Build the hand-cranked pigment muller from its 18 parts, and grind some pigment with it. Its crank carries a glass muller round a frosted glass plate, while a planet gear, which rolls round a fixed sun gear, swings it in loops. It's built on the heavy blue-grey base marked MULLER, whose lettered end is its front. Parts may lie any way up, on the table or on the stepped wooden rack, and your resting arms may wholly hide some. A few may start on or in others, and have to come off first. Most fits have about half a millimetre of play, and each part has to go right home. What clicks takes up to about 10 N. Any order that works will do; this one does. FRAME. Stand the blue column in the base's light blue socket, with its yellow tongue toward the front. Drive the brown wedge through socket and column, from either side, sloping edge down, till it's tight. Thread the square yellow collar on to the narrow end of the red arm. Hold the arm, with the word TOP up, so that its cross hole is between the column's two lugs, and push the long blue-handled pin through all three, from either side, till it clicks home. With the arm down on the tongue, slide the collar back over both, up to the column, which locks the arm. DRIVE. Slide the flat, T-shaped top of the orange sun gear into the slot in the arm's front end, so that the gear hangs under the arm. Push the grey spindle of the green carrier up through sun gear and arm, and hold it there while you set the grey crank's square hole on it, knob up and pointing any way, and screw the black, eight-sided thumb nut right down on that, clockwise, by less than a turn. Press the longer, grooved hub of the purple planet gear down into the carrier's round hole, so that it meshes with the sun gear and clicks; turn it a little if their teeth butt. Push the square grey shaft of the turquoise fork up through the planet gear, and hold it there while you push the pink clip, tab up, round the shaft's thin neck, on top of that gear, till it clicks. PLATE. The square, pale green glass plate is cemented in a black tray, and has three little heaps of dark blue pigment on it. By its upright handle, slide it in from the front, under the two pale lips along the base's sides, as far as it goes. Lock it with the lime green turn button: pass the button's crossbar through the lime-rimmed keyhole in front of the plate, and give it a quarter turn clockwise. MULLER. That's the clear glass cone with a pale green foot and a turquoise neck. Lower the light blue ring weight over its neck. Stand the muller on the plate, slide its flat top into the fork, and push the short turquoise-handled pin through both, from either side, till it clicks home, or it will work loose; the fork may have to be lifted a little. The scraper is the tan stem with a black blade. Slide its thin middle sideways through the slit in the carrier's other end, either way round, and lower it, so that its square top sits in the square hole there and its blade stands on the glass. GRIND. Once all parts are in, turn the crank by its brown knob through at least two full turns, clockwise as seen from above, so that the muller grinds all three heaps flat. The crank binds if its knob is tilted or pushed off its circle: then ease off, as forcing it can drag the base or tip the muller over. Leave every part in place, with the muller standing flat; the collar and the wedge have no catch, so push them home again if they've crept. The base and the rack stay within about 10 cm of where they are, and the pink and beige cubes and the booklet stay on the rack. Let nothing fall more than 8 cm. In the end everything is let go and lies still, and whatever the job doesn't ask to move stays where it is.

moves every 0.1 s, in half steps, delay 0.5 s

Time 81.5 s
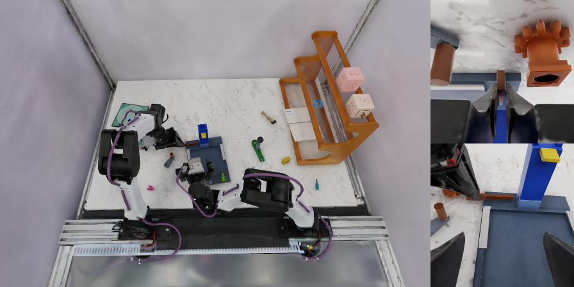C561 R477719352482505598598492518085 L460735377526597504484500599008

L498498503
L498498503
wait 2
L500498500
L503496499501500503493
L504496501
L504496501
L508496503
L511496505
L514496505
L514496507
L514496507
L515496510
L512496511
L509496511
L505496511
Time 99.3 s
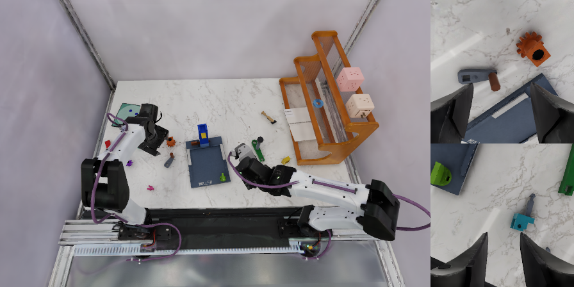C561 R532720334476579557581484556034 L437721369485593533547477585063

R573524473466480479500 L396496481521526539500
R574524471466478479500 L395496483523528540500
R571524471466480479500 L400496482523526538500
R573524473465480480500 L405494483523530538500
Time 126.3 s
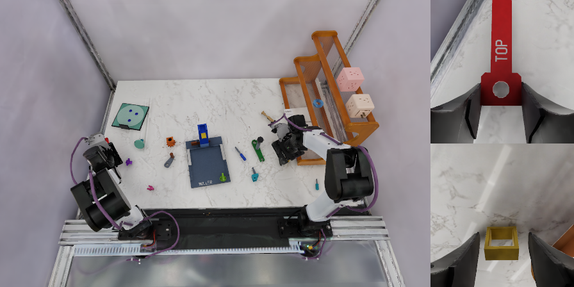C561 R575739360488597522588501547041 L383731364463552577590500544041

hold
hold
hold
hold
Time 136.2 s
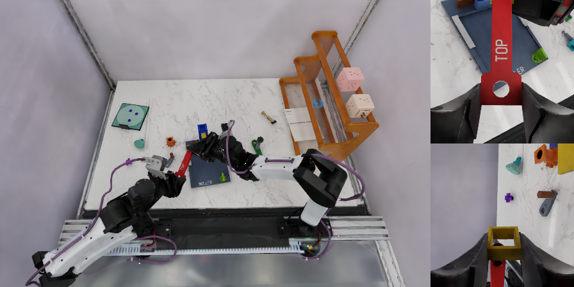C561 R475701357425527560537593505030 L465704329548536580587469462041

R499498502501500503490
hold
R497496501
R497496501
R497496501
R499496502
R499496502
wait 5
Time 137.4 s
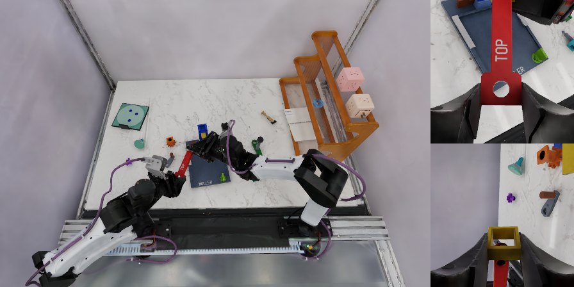C561 R475700357425526560536593505030 L465704329548536580587469462041

hold
hold
R498502499
R498502496
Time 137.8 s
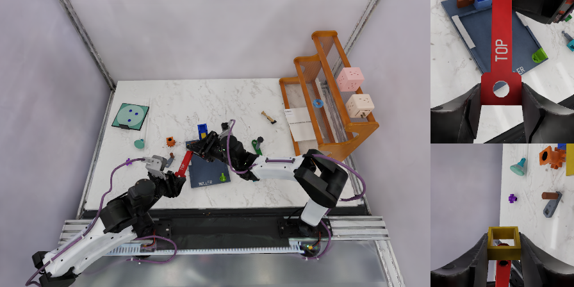C561 R474700357424525560535593506030 L465704329548536580587469462041

R498502496
R497504493
R497504491
R496504488
R495504487
R496506485
R496506485
R498506489
R501508491
R503508495
R503508495
R503508495
R503508495
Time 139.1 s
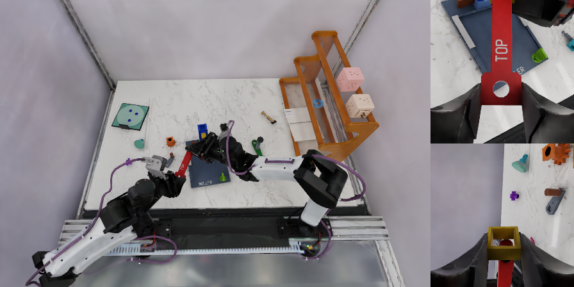C561 R473700356423525559535593506030 L465704329548536580587469462041

R503508495
R502508497
R501504498
hold
hold
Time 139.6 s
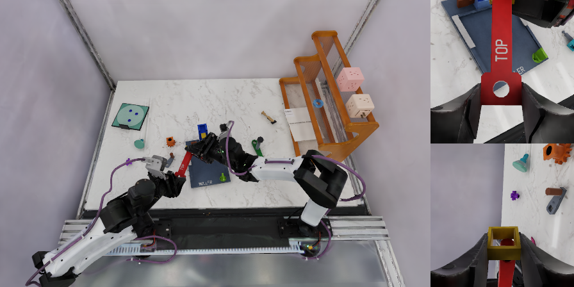C561 R473700356424525560535593506030 L465704329548536580587469462041

R499500494
R496500488
R496502488
R494500484
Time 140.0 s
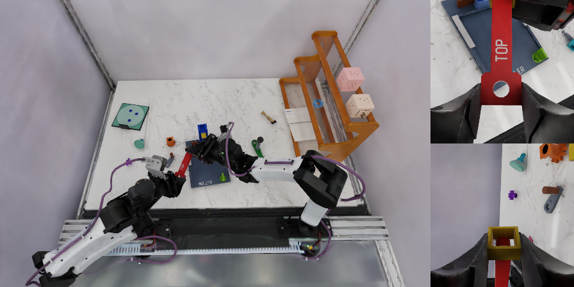C561 R474701355424526560536593505030 L465704329548536580587469462041

R495498487
R496498488
R495498487
R495498487
R495498487
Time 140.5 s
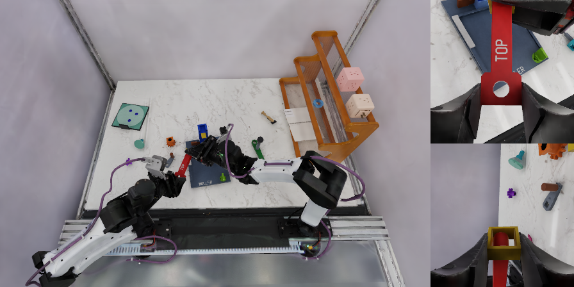C561 R473702353424526560536593505030 L465704329548536580587469462041

R495498487
R496498485
R496498488
R496498485
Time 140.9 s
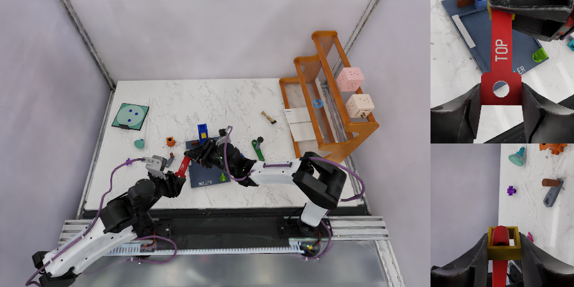C561 R472702351424526560536593505030 L465704329548536580587469462041

R496498485
R496498488
R496498485
R495498487
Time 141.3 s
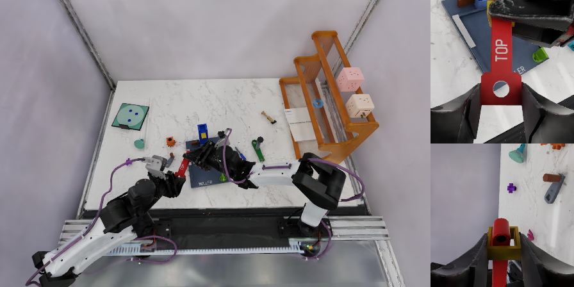C561 R471703349424526560536593506030 L465704329548536580587469462041

R496498488
R496500488
R497500486
R496500488
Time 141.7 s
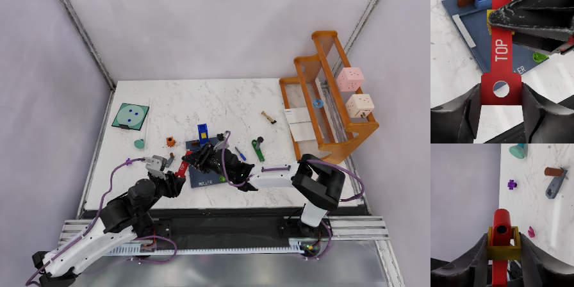C561 R470703347424526560536593506030 L465704329548536580587469462041

R496500485
R495500487
R496500488
R496502488
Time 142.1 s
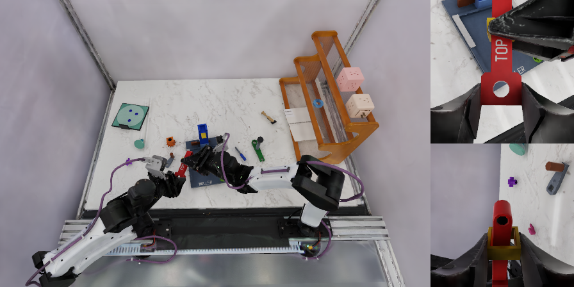C561 R470703344424526560536593506030 L465704329548536580587469462041

R496502488
R497502491
R497502493
hold
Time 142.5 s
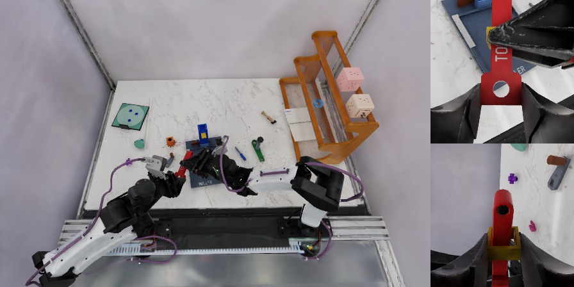C561 R469703342424526560536593506030 L465704329548536580587469462041

hold
hold
R500502500498500499514
R500502500498500499514
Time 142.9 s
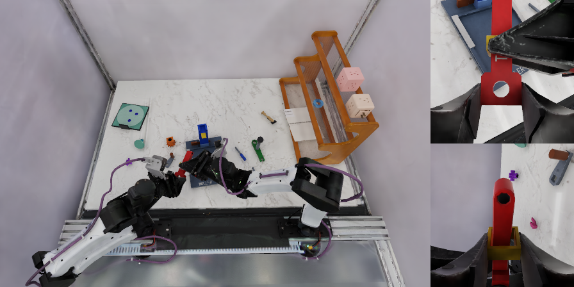C561 R468704340424525560536593506030 L465704329548536580587469462041

R500502500500500500513
hold
hold
hold
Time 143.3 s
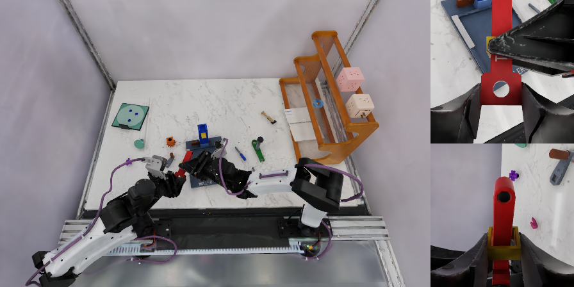C561 R468703340424525560536593506030 L465704329548536580587469462041

hold
hold
hold
hold
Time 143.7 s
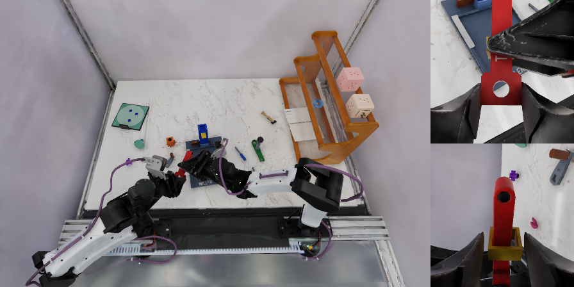C561 R468703340424525560535593506043 L465704329548536580587469462041

hold
R515496496
R530490492
R549482485
R559466482
R567470495505498493500
R569480509507496483500
R568500532516494467500
R569518548520494453500
R575536547525492447491
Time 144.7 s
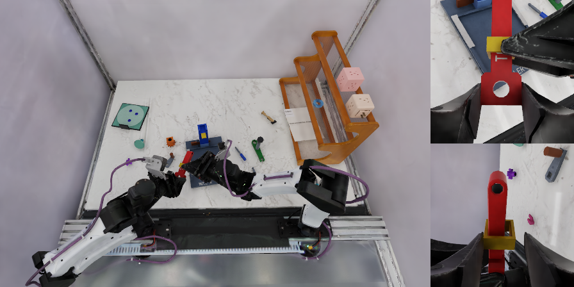C561 R474702338424524560535594506043 L465704329548536580587469462041

R579542540526490445491
R570532529522488454493
R575534525522488457500
R579538526522490454500
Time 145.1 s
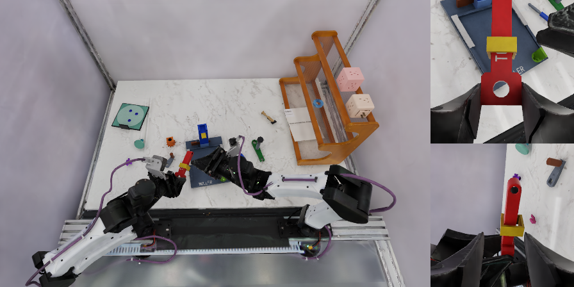C561 R483696341426524563539591512043 L465704329548536580587469462041

R573540524520490458500
R577534526521490456500
R578534528522490457500
R573532524520490460500
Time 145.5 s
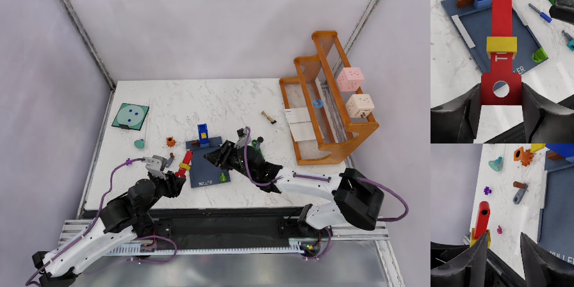C561 R494699349431530566556580522035 L465704329548536580587469462041

R576540524522490457500
R574544522524490456500
R563542517520490460500
R560552515521490459500
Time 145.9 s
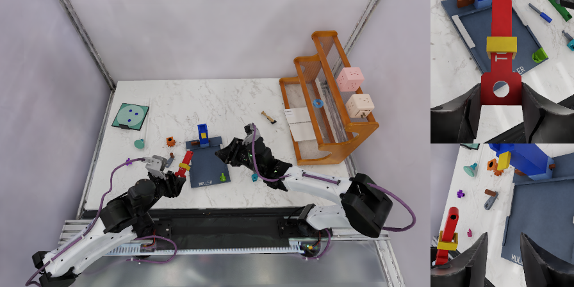C561 R505702354436535569569566530035 L465704329548536580587469462041

R556556514524488458500
R546548510522488464500
R541554511526488467500
R532554510526488469500
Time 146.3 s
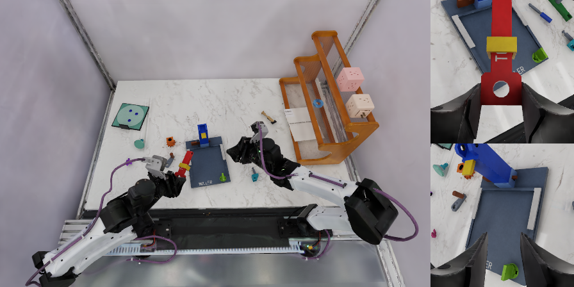C561 R517708358443538573579549536035 L465704329548536580587469462041

R529562511526490469500
R525556510524492473500
R519534515524494480500
R515520517523496484500
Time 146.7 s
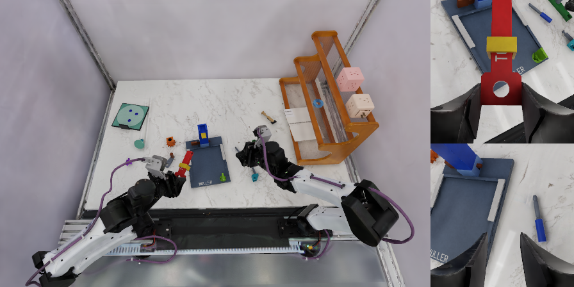C561 R525716359448542574585532542035 L465704329548536580587469462041

R510512517521498488500
R510510514517498490500
R506506512513500492500
R505504511512500494500
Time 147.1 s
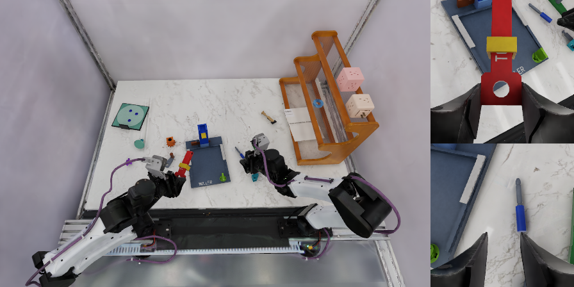C561 R529728357450544574586516549035 L465704329548536580587469462041

R506508509510500492500
R507514505508498491500
R506518502507496490500
R503512502507496493500
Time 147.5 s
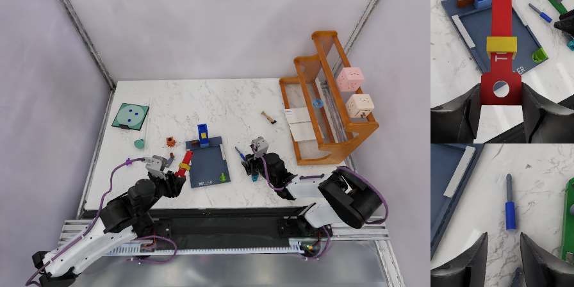C561 R531731358451541577586508550035 L465704329548536580587469462041

R499506504506498495500
R499502504505498496500
R498500506
R499502504
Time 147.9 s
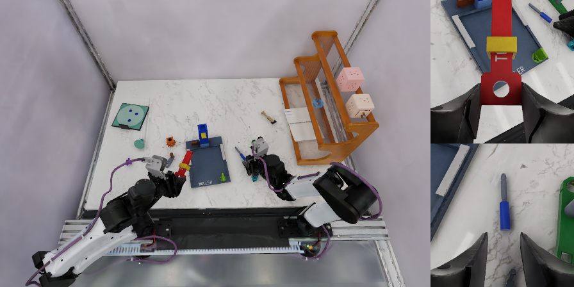C561 R532733359453541578586505550035 L465704329548536580587469462041

R501504503
hold
hold
hold
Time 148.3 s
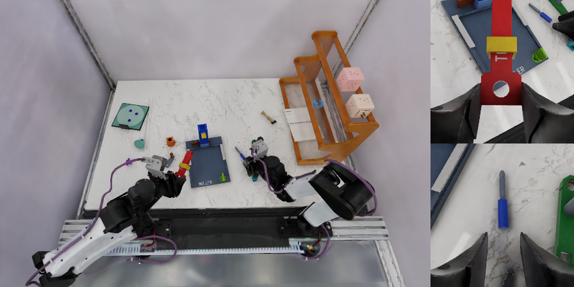C561 R532733359453539579586503551035 L465704329548536580587469462041

hold
hold
hold
R492502509
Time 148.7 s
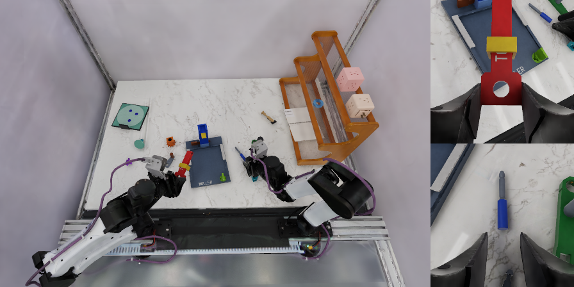C561 R532734359453539579586501551035 L465704329548536580587469462041

R486506517
R481508524
R477498533
R477494530505498503500
R482496526
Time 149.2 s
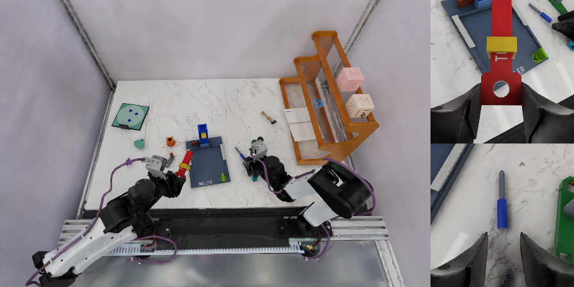C561 R532734359453540579586501551035 L465704329548536580587469462041

R486496520
R488498521
R488500521
R487502522
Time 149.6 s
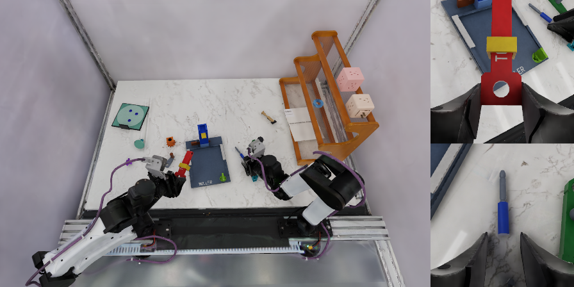C561 R530737362453541578586500551035 L465704329548536580587469462041

R491504516
R495502511
R498504506
R498504506
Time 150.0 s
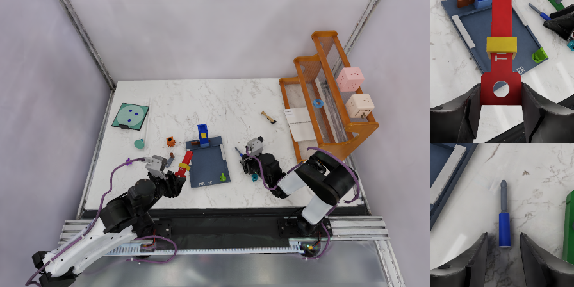C561 R529737364453539579586500551035 L465704329548536580587469462041

R498504506
R499504504
R498504503
hold
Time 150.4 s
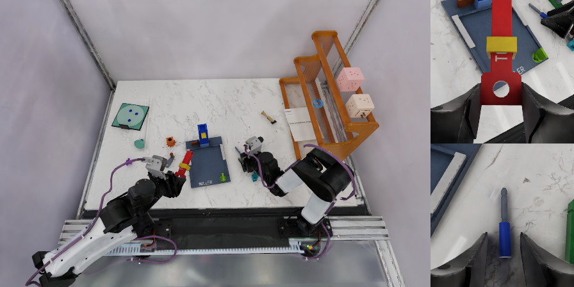C561 R528737365452538579586500552035 L465704329548536580587469462041

hold
hold
hold
hold
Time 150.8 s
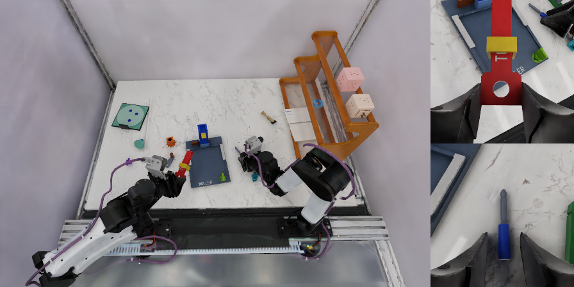C561 R527737366452538579586500552034 L465704329548536580587469462041

R502502497
R502502497
R501504498
R501502498
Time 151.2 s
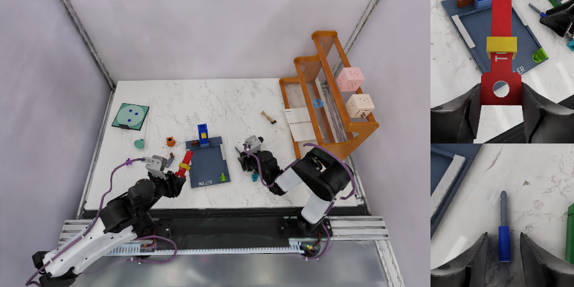C561 R527737366452539579586500552034 L465704329548536580587469462041

R501502498
R502502497
R502504497
R502502497
R502502497
R502502497
R502502497
R502502497
hold
R501502498500500500465
R501502498500500500465
R501504498500500500479
R501502498500500500489
R501502498500500500489
R501502498500502500489
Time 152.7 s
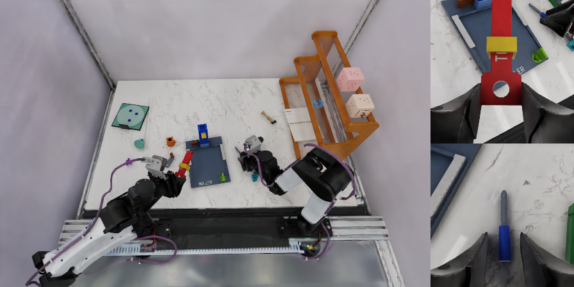C561 R527737366452539579585500552021 L465704329548536580587469462041

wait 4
R501488498 L507496505501494503490
R503472499 L514492512498490506490
R502454501499494502490 L527486524495480511490
R499436502499488502490 L538472536494472513490
R490420508502476504490 L550456551495460514490
R482410512505464506490 L555448560496452512490
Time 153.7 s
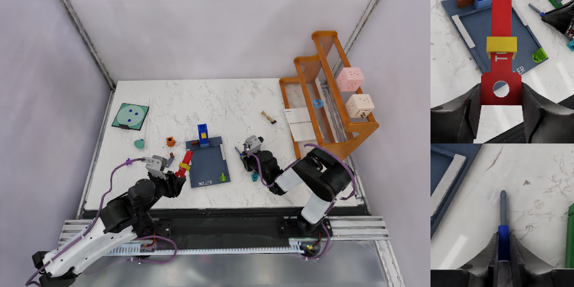C561 R527737366452539579585500552011 L465704330547536581587469462041

R473400515508452506490 L558444564498446513490
R468394512508444506490 L556448563498444513490
R463390504508436506490 L546456556497446518490
R463386501508432506490 L535464548495448521490
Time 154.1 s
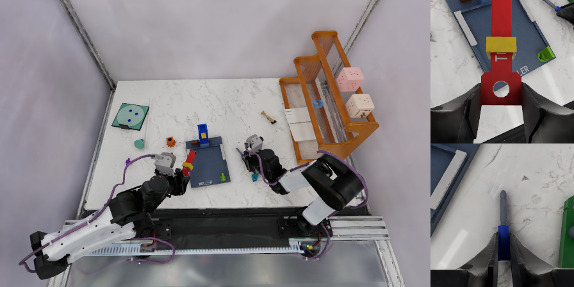C561 R529733364451543576584501554011 L471704332537546581593479470041

R465388495508430506490 L520484541495454521490
R467390492507430507490 L510504534496460524490
R466396493507430507490 L489536526497472522490
R466404496507430507490 L478552524499480519490
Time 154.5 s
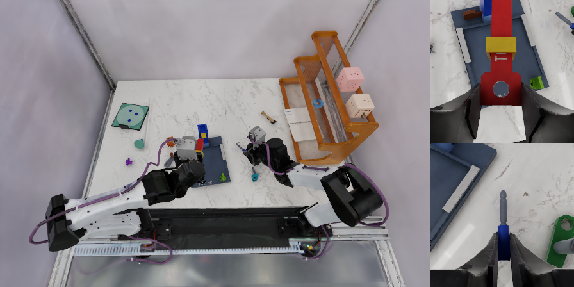C561 R529722366437543565573504569011 L484697342514552584599487492041

R461422507507430507490 L473546525501488513490
R461438514505430506490 L477542530503490509490
R456452528507432507490 L480532525503492509490
R454460539509432508490 L485524514503496509490
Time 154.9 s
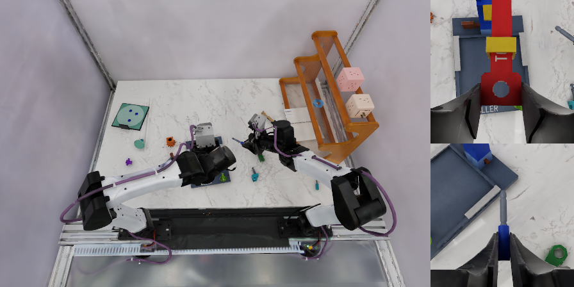C561 R526709368421541545551505586011 L492697349496556583599494509041

R455468544509436511490 L484516506502498511490
R458474544509440511490 L480514501501498513490
R460486533508448513490 L478514500501498513490
R465492522506454512490 L477514498501498513490
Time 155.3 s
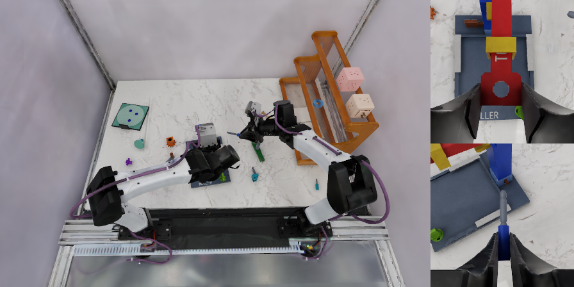C561 R521701373411540520525506597011 L491701352492556583599494514041

R474490502504466512490 L478512500499498512490
R474492489504476512490 L484506501502498508490
R473490479504484512490 L489500502501498506490
R468488483505488513490 L490502500
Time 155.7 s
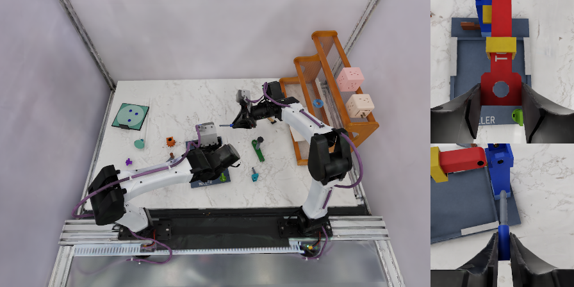C561 R514701385408540497499503600011 L492702353492555583599493514041

R467492484503490514490 L494502498
R470492487503490514490 L494504498
R470486491503492514490 L497502498
R467480492503494514490
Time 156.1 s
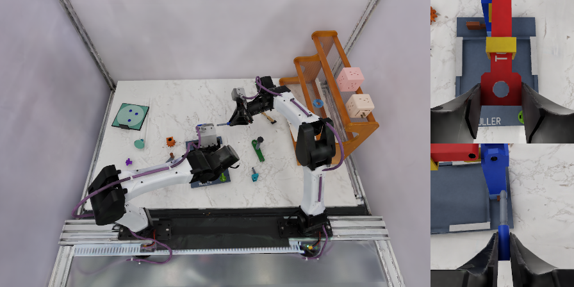C561 R513705387409540488489503599011 L490703353490555583599497514041

R464482489501494513490
R462480488499494512490
R465476490502494511490
R473476493502494511490
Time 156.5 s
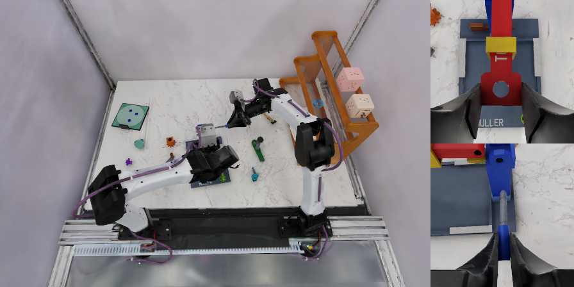C561 R511707386409540487487502599011 L489703353489554583599498514041

R480476494500496510490
R483478493500496510490
R485478494500496510490
R484478491500494510490
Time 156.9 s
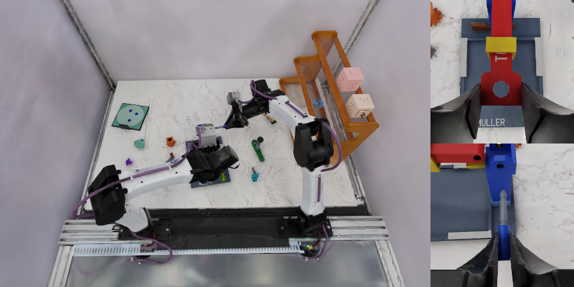C561 R507708385409539486486502599011 L489704353489555583599499514041

R486478493500494510490
R488480492500496507490
R492484497501498506490
R497488501
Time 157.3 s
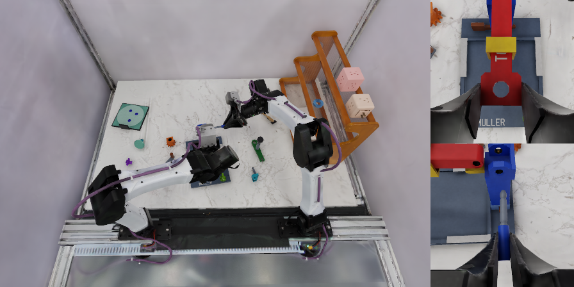C561 R507708386409539487486502599011 L489704353488555583599499514041

R499490502
R502492501
R502494501
R502494501
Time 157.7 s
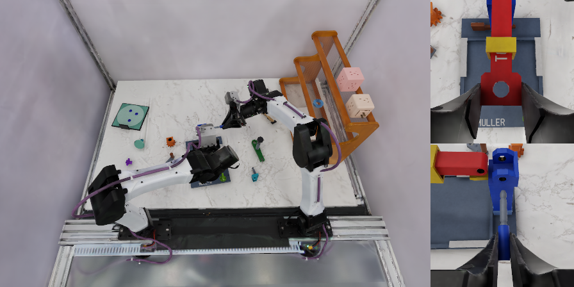C561 R505706384408535485484502599011 L489704353488555583599499514041

R502494501
R502494501
R502494501
R502494501
